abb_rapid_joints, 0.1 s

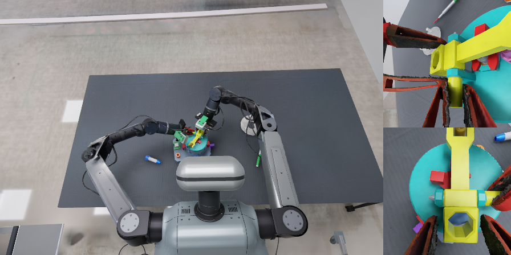R joints 35 174 -119 32 -87 -92, 440 2 179, -50 34 -79, 57 82 -1, 35. L joints -25 138 -74 -21 31 101, 442 49 180, 4 -85 -52, -58 41 -71, 12. Camera 23 44 1189, 40 1 -92, -3 -100 -2
T_ROB_R: MoveAbsJ [35.1,174.2,-118.8,31.5,-87.0,-92.1], vmax, fine, tool0;
T_ROB_R: g_MoveTo 35.5;
T_ROB_L: MoveAbsJ [-24.9,138.4,-74.1,-20.7,31.1,100.8], vmax, fine, tool0;
T_ROB_L: g_MoveTo 12.2;

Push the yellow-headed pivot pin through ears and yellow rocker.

T_ROB_R: MoveAbsJ [38.8,174.4,-120.9,34.2,-89.7,-92.7], vmax, fine, tool0;
T_ROB_R: g_MoveTo 39.8;
T_ROB_L: MoveAbsJ [-24.7,138.6,-73.9,-21.1,31.0,100.8], vmax, fine, tool0;
T_ROB_L: g_MoveTo 0.0;
